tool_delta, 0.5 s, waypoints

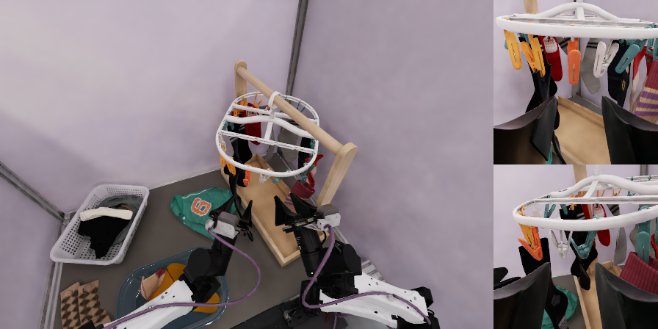R 110 506 340, -26 -38 89, 92 19 34, 46. L -17 539 350, 31 -40 86, 94 1 -34, 49. Camera 916, 0 73 68, 100 0 0

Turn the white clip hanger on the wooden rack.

R494500499500497496501 L520490518499495500491
